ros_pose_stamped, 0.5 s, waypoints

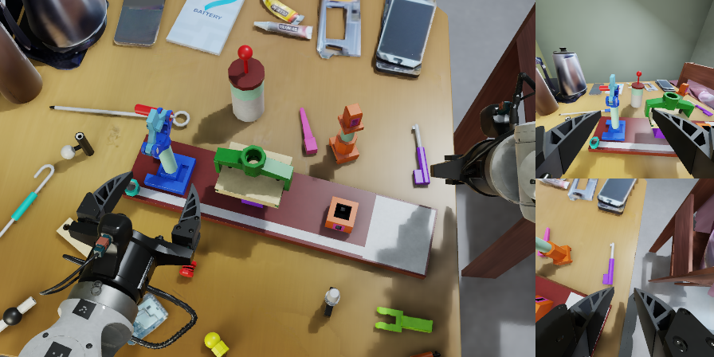R 462 -205 84, 42 7 -90, 17 -99 0, 31. L 361 211 163, 95 -13 -28, -13 -99 2, 90. Camera 92 42 834, 40 4 -91, 11 -99 0
right_pose: {position: {x: 0.4617, y: -0.2054, z: 0.0839}, orientation: {x: -0.972, y: -0.081, z: -0.219, w: 0.018}}
right_gripper: {position: 0.0305}
left_pose: {position: {x: 0.3608, y: 0.2108, z: 0.1632}, orientation: {x: 0.799, y: -0.046, z: 0.598, w: 0.045}}
left_gripper: {position: 0.0898}

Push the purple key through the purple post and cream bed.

right_pose: {position: {x: 0.5004, y: -0.1636, z: 0.0460}, orientation: {x: -0.989, y: -0.073, z: -0.131, w: 0.008}}
right_gripper: {position: 0.0304}
